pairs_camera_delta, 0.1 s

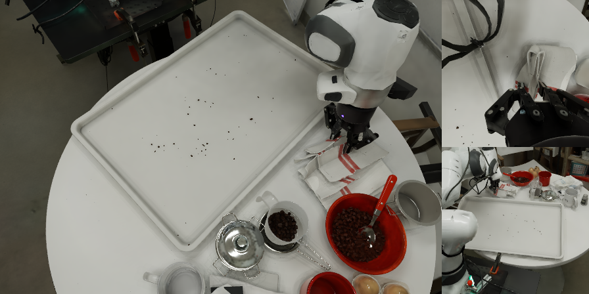R 297 -7 701, 9 60 80, 56 63 -54, 35. Camera 648, 2 -46 -89

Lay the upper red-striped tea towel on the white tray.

position x=-1 y=+1 z=-1 rotation rx=+0.1 ry=+0.0 rz=+0.2 grip=-35
